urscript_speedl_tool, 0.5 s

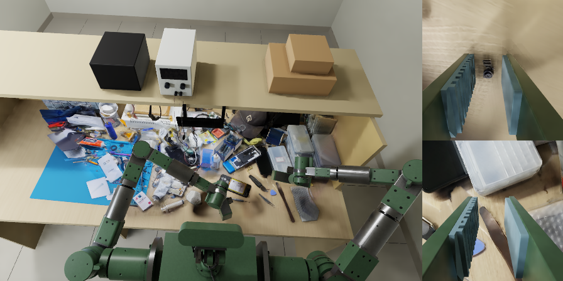R 387 1095 528, 10 88 46, 98 1 -22, 21. L 80 1178 401, 4 100 2, 32 0 -95, 21. Camera 1195, 2 83 56, 100 -3 0

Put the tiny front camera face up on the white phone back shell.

speedl(in_tool([0.000, 0.000, 0.000, 0.00, 0.00, 0.00]), a=5) # right
rq_move(196) # right
speedl(in_tool([-0.005, 0.001, 0.009, 0.00, -0.01, 0.00]), a=5) # left
rq_move(249) # left
